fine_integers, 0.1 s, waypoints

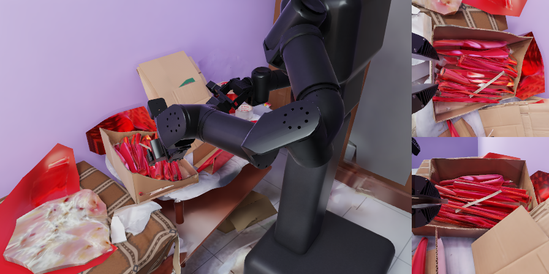R 358 180 149, 33 75 -57, -17 -55 -82, 8. L 299 409 181, 58 -27 -77, -42 -91 0, 36. Camera -333 953 799, 53 -65 -55, -77 -63 0
35848,18010,14924,-21574,3791,-2714,764,29863,40902,18109,27543,-6125,9976,3649

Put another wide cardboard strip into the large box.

39306,24184,12490,-21098,4563,-2516,0,29871,40906,18109,27475,-6226,10061,3830
